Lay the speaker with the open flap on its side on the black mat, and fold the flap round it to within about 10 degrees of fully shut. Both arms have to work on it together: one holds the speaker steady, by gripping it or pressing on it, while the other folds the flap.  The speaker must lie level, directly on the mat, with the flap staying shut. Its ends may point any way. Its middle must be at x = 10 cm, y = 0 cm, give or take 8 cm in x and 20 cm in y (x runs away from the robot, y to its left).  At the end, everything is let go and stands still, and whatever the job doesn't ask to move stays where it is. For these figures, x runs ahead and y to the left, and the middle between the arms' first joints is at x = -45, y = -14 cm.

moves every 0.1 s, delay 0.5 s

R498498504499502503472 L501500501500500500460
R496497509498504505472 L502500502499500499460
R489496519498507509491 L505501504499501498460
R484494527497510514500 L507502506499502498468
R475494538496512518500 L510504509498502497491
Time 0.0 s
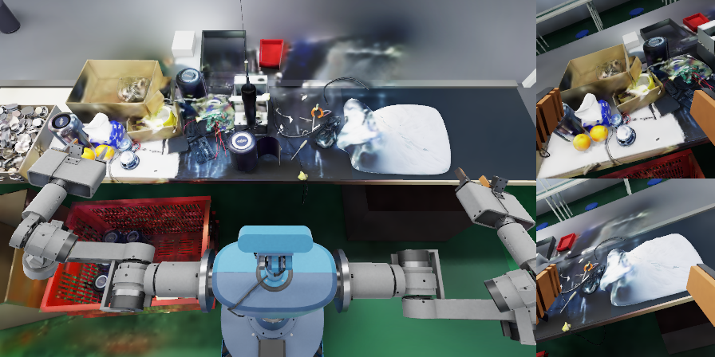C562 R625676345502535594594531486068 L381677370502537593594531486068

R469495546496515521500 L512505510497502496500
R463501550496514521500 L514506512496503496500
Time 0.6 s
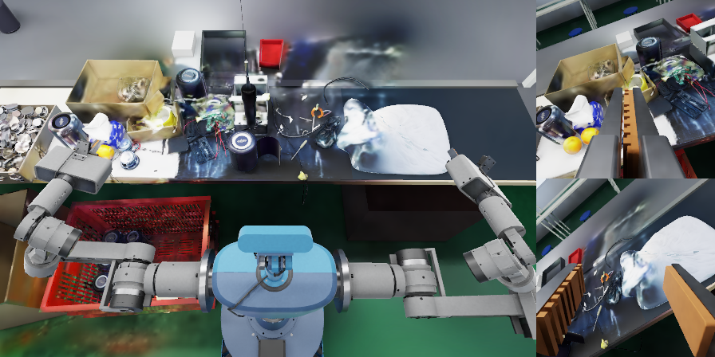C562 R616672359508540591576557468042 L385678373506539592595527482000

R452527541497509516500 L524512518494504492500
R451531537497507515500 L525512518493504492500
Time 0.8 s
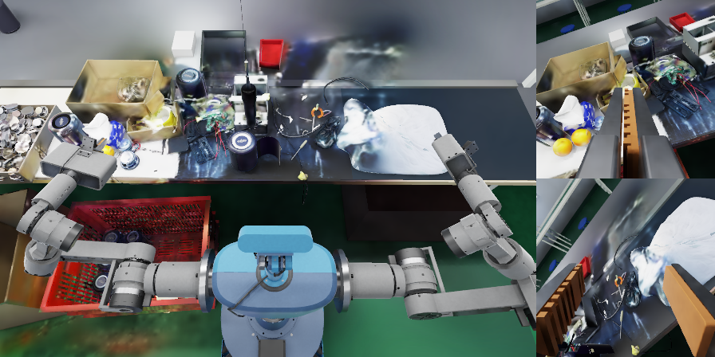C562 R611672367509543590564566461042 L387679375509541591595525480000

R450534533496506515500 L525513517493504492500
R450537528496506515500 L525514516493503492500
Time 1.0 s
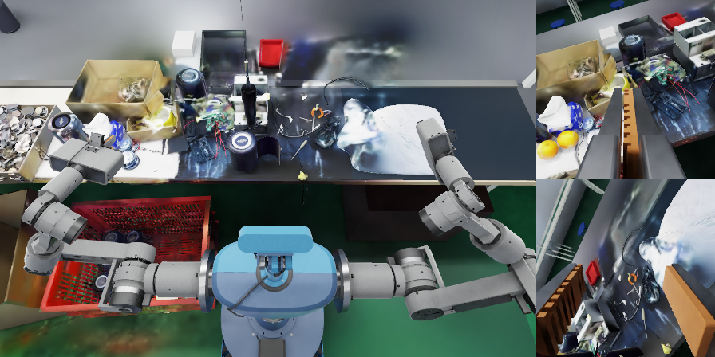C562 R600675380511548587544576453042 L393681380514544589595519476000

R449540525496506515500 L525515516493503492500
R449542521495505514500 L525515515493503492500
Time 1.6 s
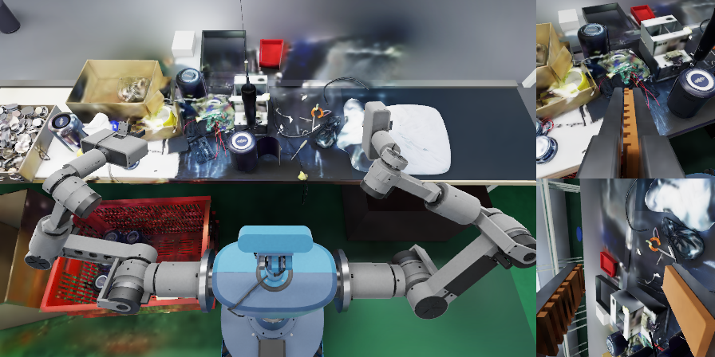C562 R569693403506556582501583444042 L409690391530552580594498467000

R449547499493504514500 L519512510494502493500
R450547495492504514500 L516510508495501494500
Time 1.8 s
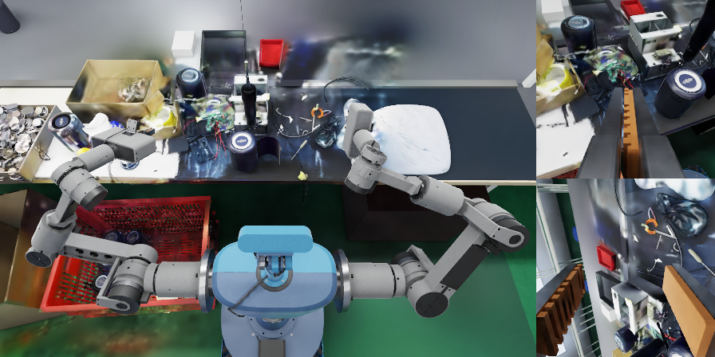C562 R561699407503559581492581442042 L413692393533554577593492465000

R450546492492504513500 L514509507495501494500
R458539491493503511500 L511508505496501495500
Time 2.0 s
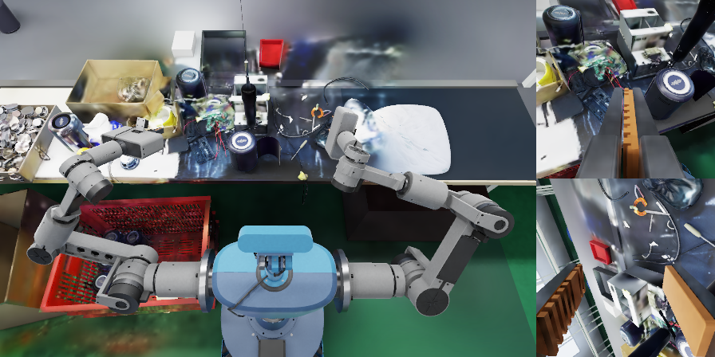C562 R548710411498562578476576439042 L419697397539556573592482464000

R465533490494502509500 L508506504497500497500
R477523493496501506500 L506504503498500498500
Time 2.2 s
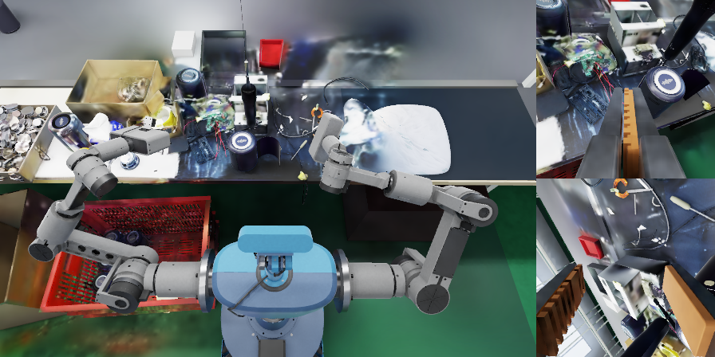C562 R537719411494565576465569437042 L424700399543558569590476464000

R485515494497500503500 L504502502
R493507497
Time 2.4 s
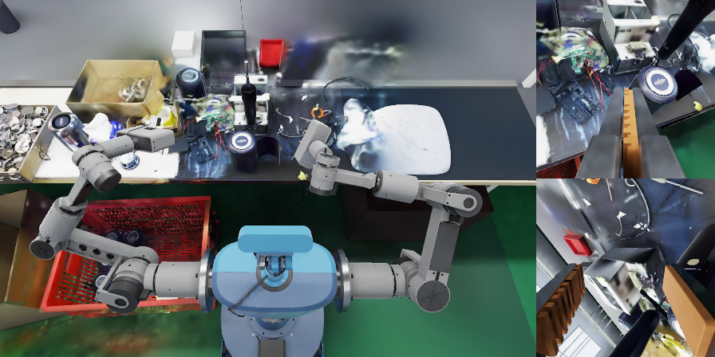C562 R529727411490568573457563436042 L426701400546558568589472464000

R498503498
hold
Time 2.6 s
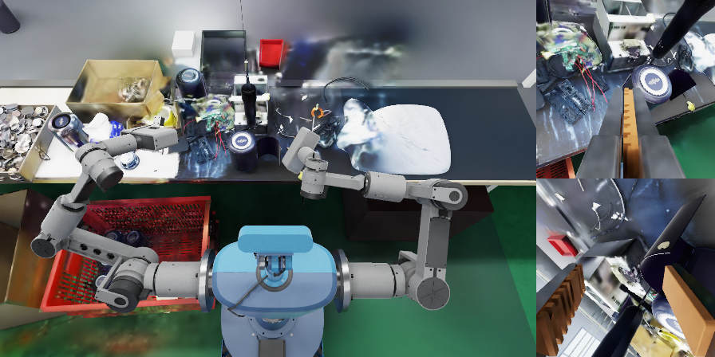C562 R518736409485570569448554434042 L429704401549558565587467464000

R500502499
R500502500
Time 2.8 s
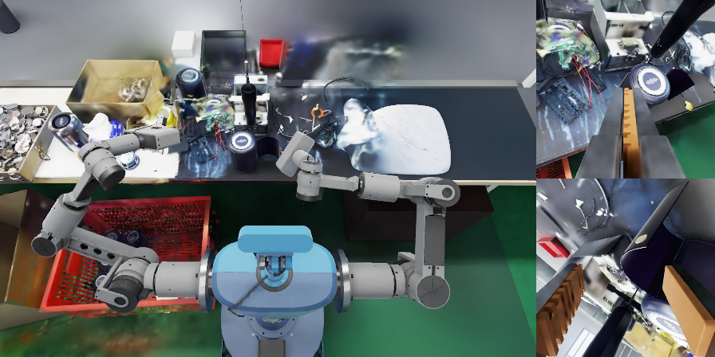C562 R514740408483571568445550433042 L431704402549559564587466464000

hold
hold
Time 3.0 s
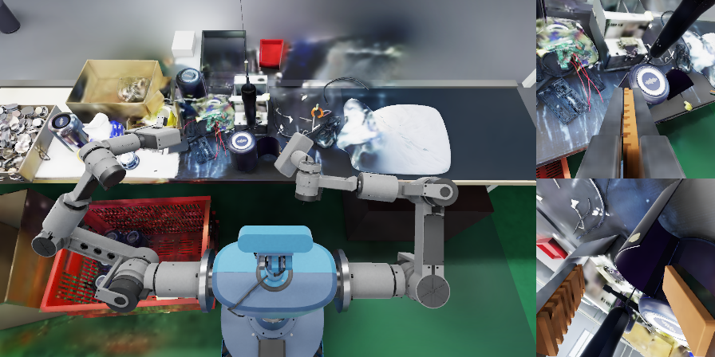C562 R513741408482572567444549433042 L431705402550559564587465464000

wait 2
R499502501500503503500
R499503503500506507500
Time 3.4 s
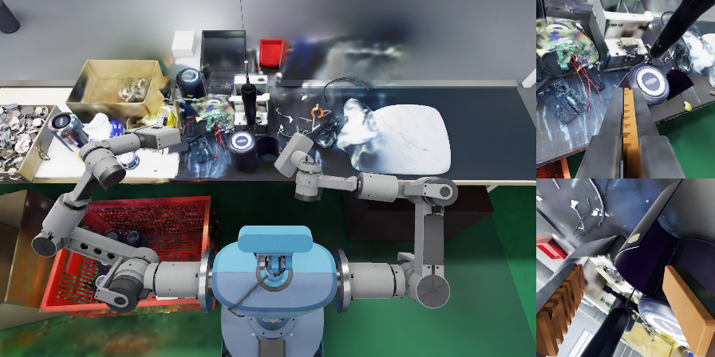C562 R513741408482572567444549433042 L431704402550559564587465464000

R498506505501510513500
R496509508501515518500
R496511510500518521500
R496512510501519522500
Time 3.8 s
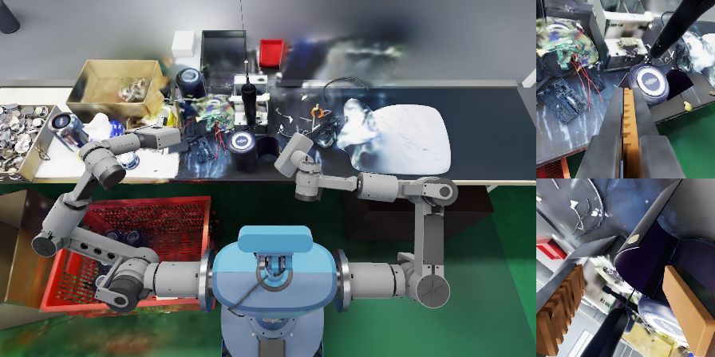C562 R513741408482572567443548433042 L431704402550559564587465465000

R496513510501518521500
R496513510501517521500
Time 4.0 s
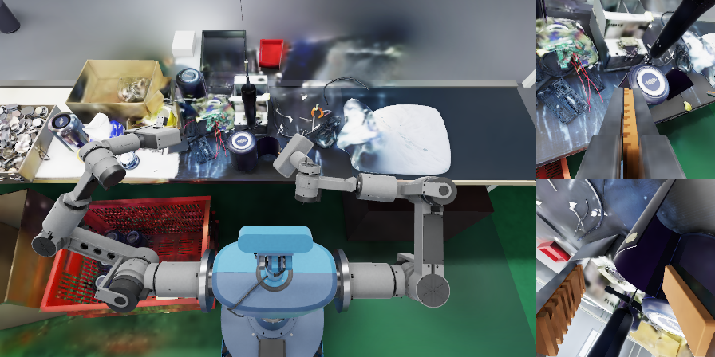C562 R512742409481570569436544437042 L431704402550559564587465465000

R496516511500513515500
R497520511500508510500
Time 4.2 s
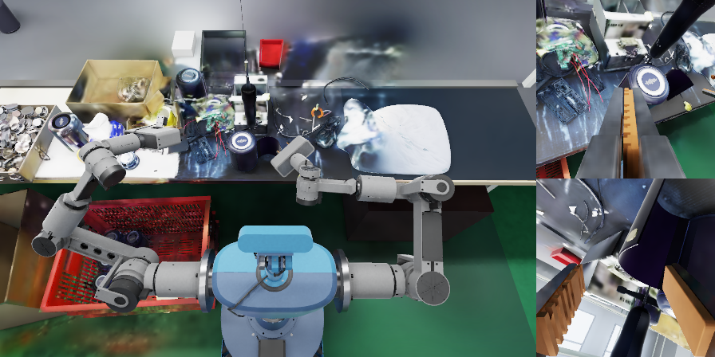C562 R511744411480567572422534447042 L431704402550559564587465465000

R497521511500504505500
R497521510
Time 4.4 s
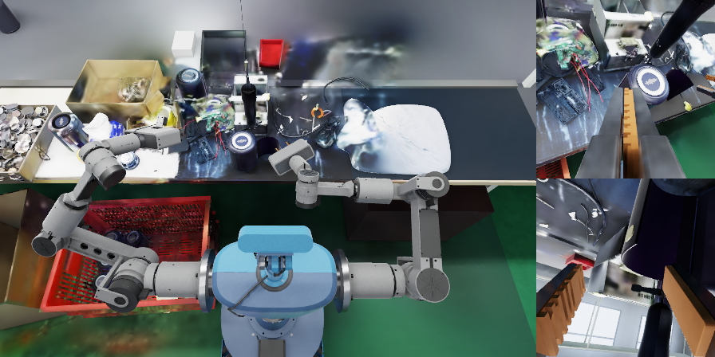C562 R511746413479563575413523457042 L431704402550559564587465465000

R497518508
R498516507
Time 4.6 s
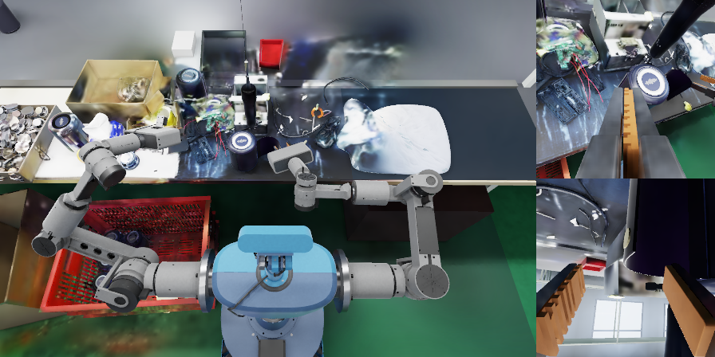C562 R510749416480559578405506471042 L431704402550559564587465465000

R498512505
R499508503
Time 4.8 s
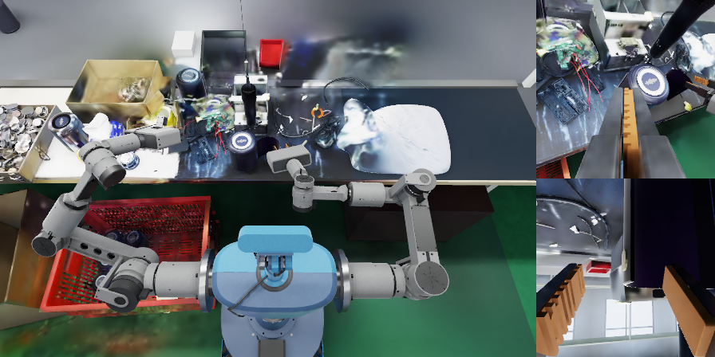C562 R510753418481557580403500476042 L431704402550559564587465465000

R499503502
hold
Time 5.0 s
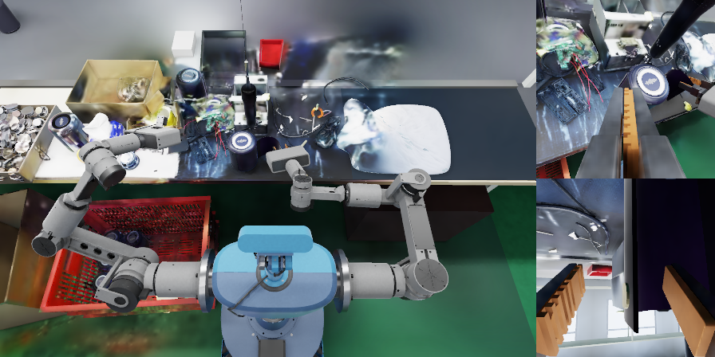C562 R509758420481558580403500477042 L431704402550559564587465465000

hold
hold
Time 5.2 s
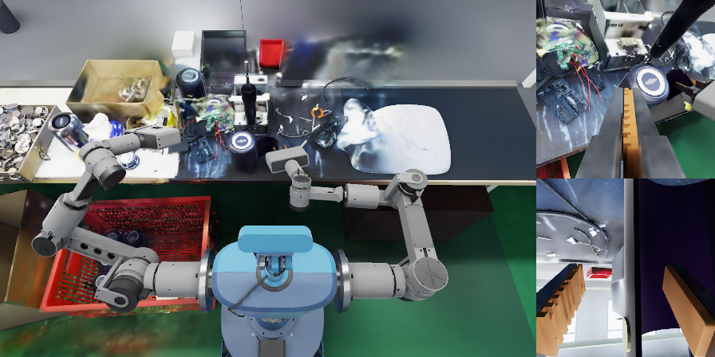C562 R509761422481558580403500477042 L431704402550559564587465465000

hold
R500500500500500500460 L502502501499500499500
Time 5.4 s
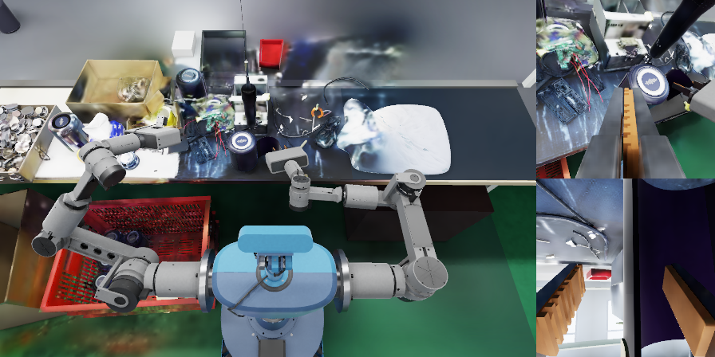C562 R509762422481558579403500477042 L431704402550559564587465465000

R500500500500500500460 L504503502498500498500
R500500500500500500485 L507506503497500497500
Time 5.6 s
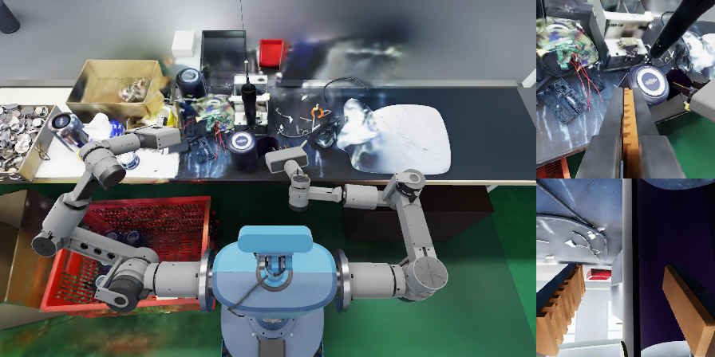C562 R509762422481558579403500477042 L431704402550559564587465465000

L510509504496500496500
R500498500 L514512506495501494500
R500497500 L518514507494501493500
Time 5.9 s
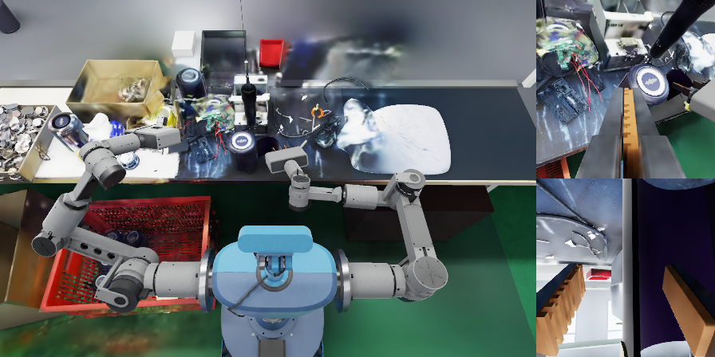C562 R509762422481558579403500477029 L431705402550559564587465465000

R502491497501500498496 L520517507492500492500
R504485494501499496496 L522519508492500492500
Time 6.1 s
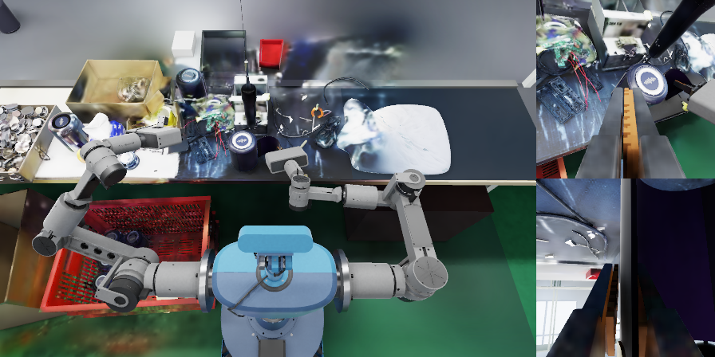C562 R509762422481558579403500476006 L431705402550559563586464465000

R506478493501496491496 L522519508491500491500
R508472493502495488496 L522519507491500491500
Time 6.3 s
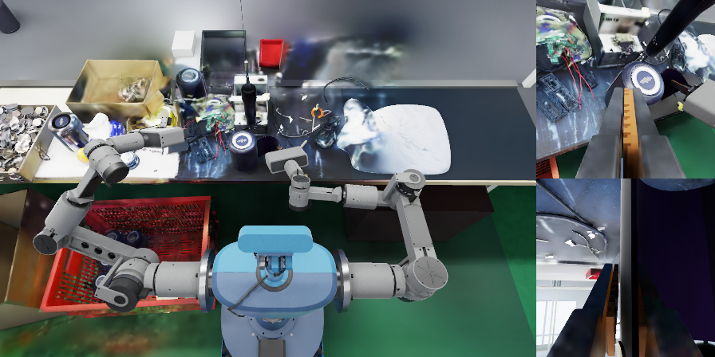C562 R509762422481558579403500476006 L434707403552559562585460466000

R510469494503493485496 L521520506491500491500
R509468495504490482496 L521520506491499491500
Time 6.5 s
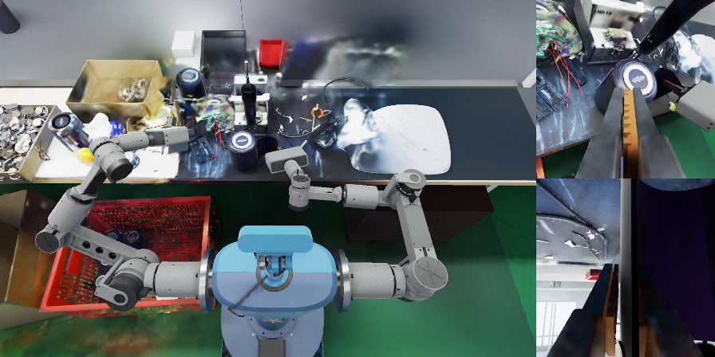C562 R508762422481558579403500476006 L437710405556559559583454468000

R507470500505488482496 L521520506490499491500
R505472504505487482496 L521520506490499491500
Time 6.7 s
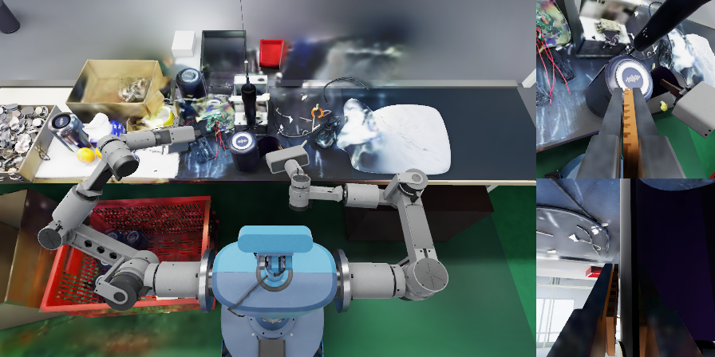C562 R509759421482558579403505475006 L442714406559559555580447471000

R502475506505487483496 L520520505490498491500
R499478506506486484496 L519520504490498491500
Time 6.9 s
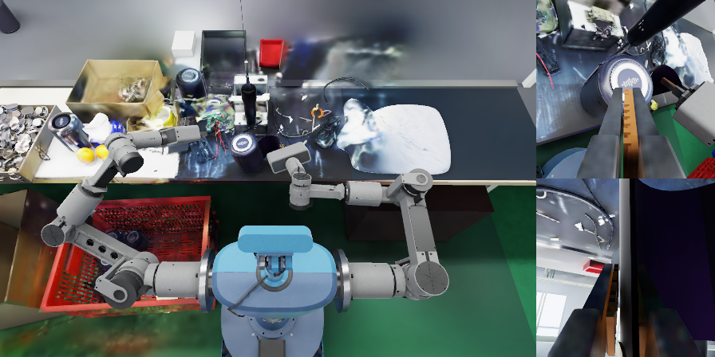C562 R511754419484559579406514471006 L447718408563558551576440475000

R496482506506485484496 L519519504490498491500
R495484506506485485496 L518519504490498491500
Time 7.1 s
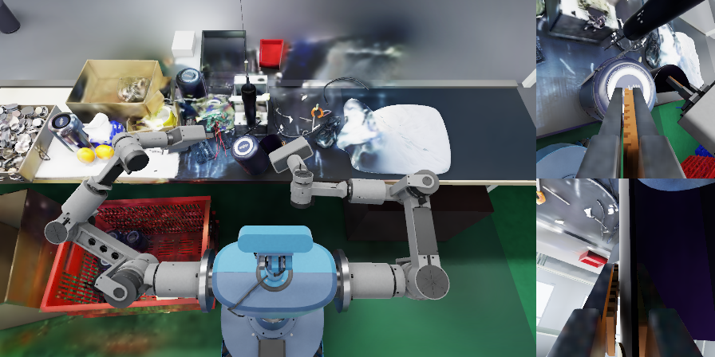C562 R513746418486559579414533461006 L452723409568557546571432482000

R493486505507484485496 L518520504490498492500
R492488505507483485496 L517520504490497492500
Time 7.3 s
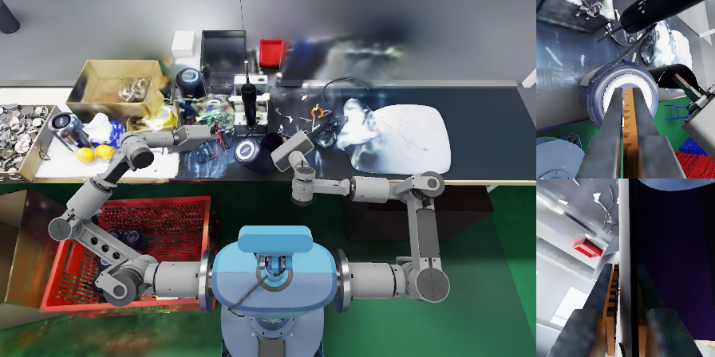C562 R514742418486559580422543455006 L455726410570556544567427486000

R490491503507484486496 L517520503491497492500
R489494501508484487496 L517520503491497492500
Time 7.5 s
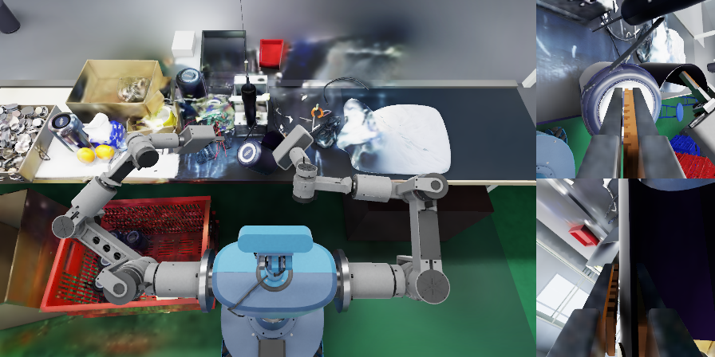C562 R513736420484557581437557447006 L461731411574554540561421495000

R489496499508483487496 L518519504492498493500
R489498498508483487496 L519518505493498494500
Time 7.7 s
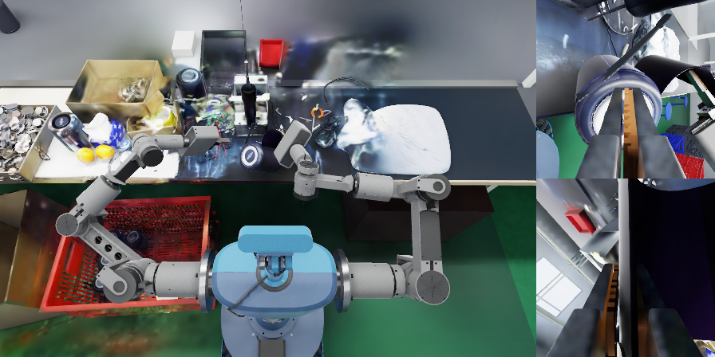C562 R512734420482556581448564444006 L463734412576553538557418500000

R489500497509483487496 L520517506494498496500
R490502495510482487496 L521516507496499497500
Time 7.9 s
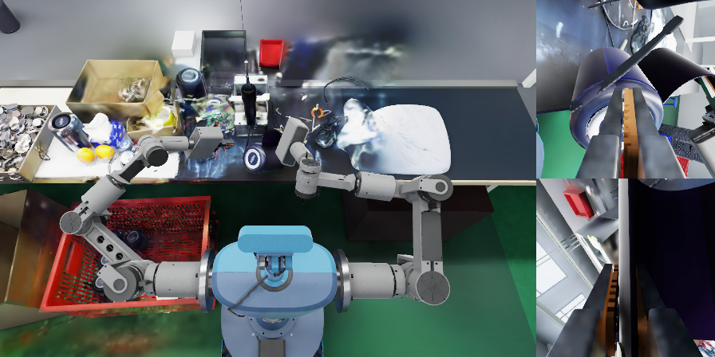C562 R510731422477554581468575442006 L468739413579550535550414509000

R491505492510482488496 L523515508
R492506491510483489496 L524515508
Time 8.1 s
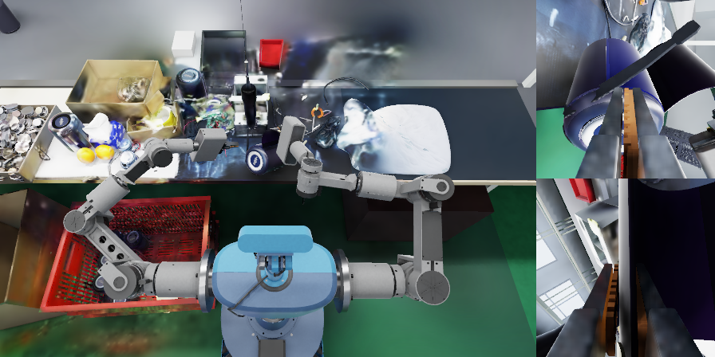C562 R508730422472551581484581443006 L472743414581548534545412516000

R493508490511484489496 L523514508
R494510489512483489496 L522512508
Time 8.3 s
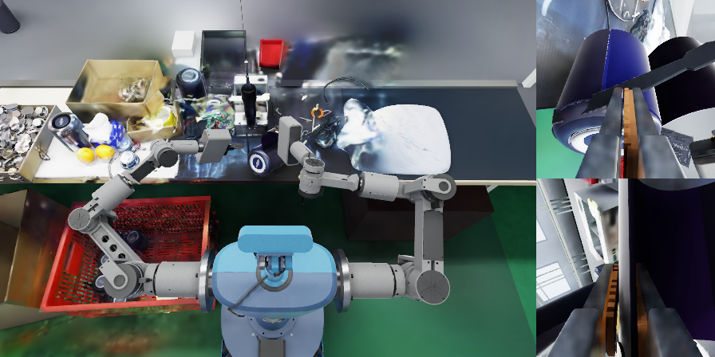C562 R505729421467550580500585447006 L476747415582546533541411521000

R496510490510485491496 L518510506
R498509491508489493496 L514509504
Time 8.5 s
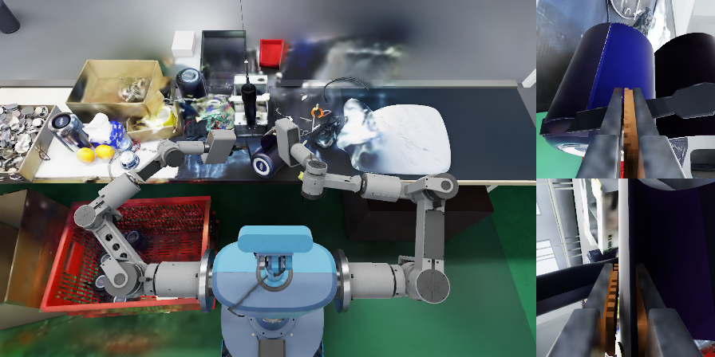C562 R503730420460547579516588455006 L480750416583545532539411524000

R499506494506492495496 L509506503
R500504496504495497496 L506503502
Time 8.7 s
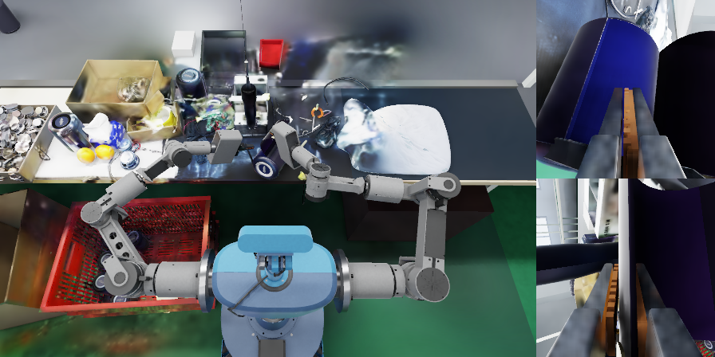C562 R501732418454545577528589465006 L485753418583545532539411524000

R501502498 L503501501
R500500499
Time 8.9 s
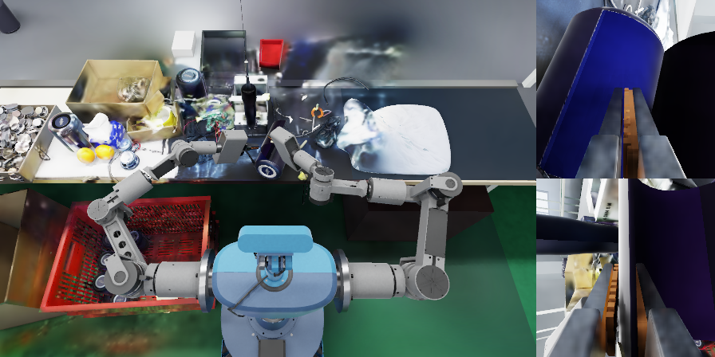C562 R500734415448542574539589476006 L490756420583545532539411524000

hold
hold
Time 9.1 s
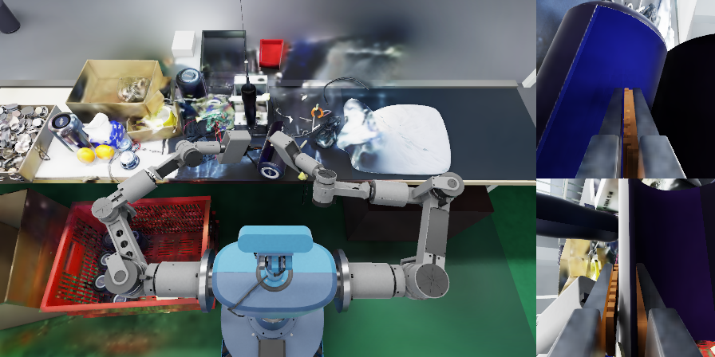C562 R499735414445541573545588484006 L492757421583545532539411524000

hold
hold
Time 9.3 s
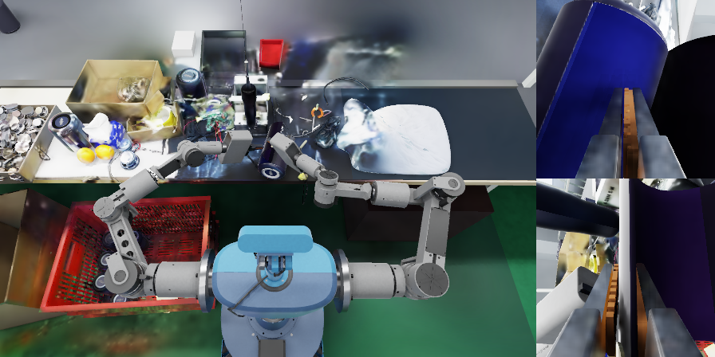C562 R499736413444540572547587488006 L493758421583545532539411524000

R500501500 L500501500
R500502500 L500502500
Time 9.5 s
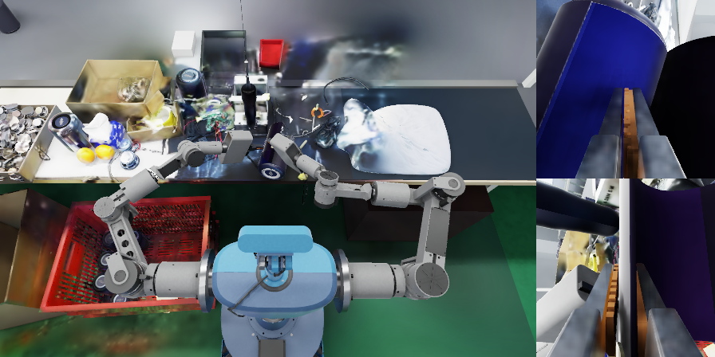C562 R499736413444540572547587488006 L493758421583545532539411524000

R500502500 L500503500
R500502500 L500503500
R500503500 L500502500
R500503500 L500502500
R500503500 L500502500
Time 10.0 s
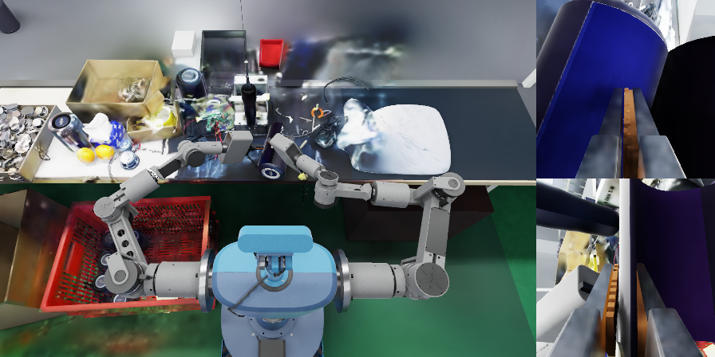C562 R499736413444540572547587488006 L493758421583545532539411524000

R500503500 L500503500
R500503500 L500503500
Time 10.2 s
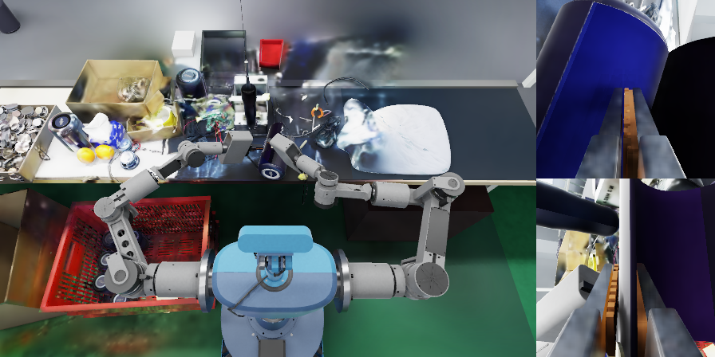C562 R499737413444540572547587488006 L493758421583545532539411524000

R500500500 L500500500
R500500500 L500500500
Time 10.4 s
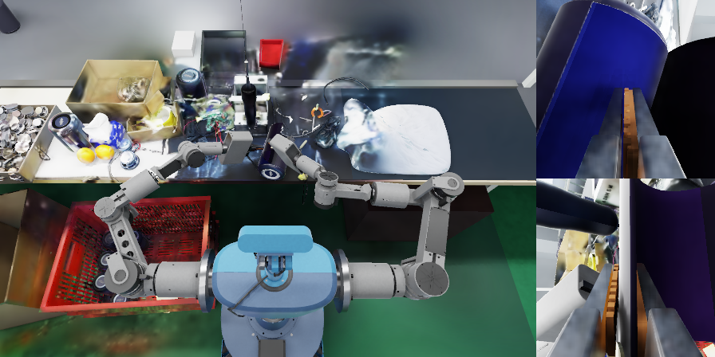C562 R499737413444540572547587488006 L493759421583545532539411525000

hold
hold
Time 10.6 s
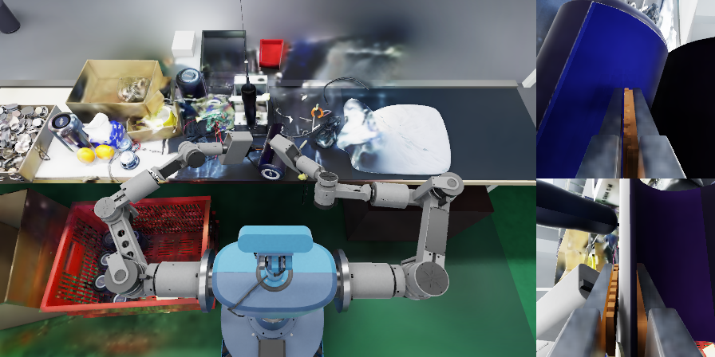C562 R499738413443540572547587488006 L493759421583545532539411525000

R495501501 L500504500
R489500502 L500507500
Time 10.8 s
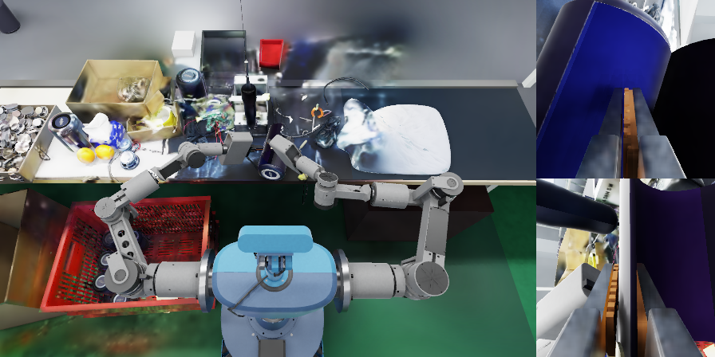C562 R499738413443540572547588489006 L493760421583545532539411525000

R492500501 L500505500
R497500500
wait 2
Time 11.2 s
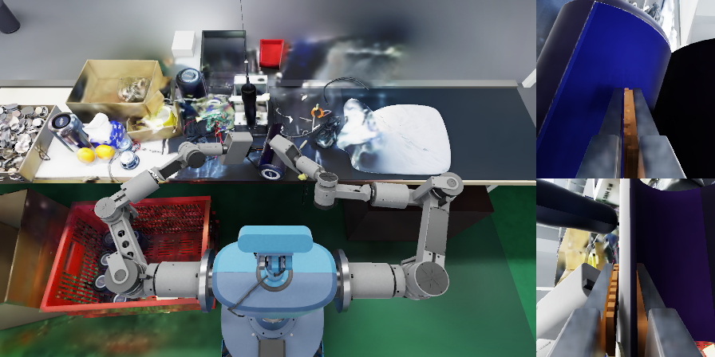C562 R499738413443540572547588489006 L493760421583545532539411525000

hold
hold
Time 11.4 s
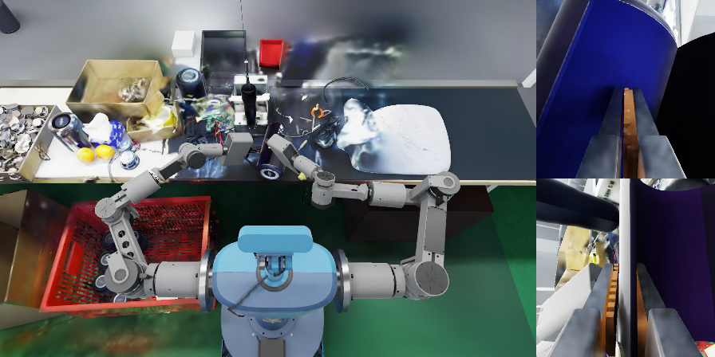C562 R497738413443540572547587489006 L493761421583545532539411524000

hold
hold
